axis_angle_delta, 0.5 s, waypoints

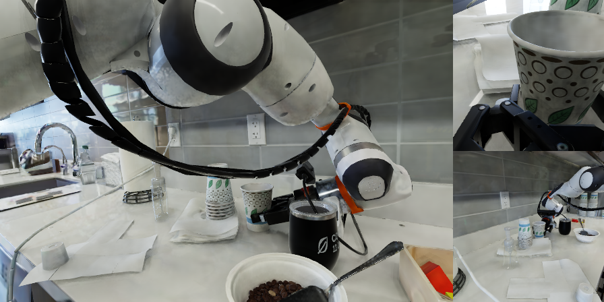R 592 51 39, -40 87 -28, 91 42 -1, 73. Camera 130 -317 268, 70 71 -9, 71 -71 -6

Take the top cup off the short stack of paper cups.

position: 0.1 0.1 0.4; rotation: 0.74 -0.26 -0.62 1.0; gripper: 7.3
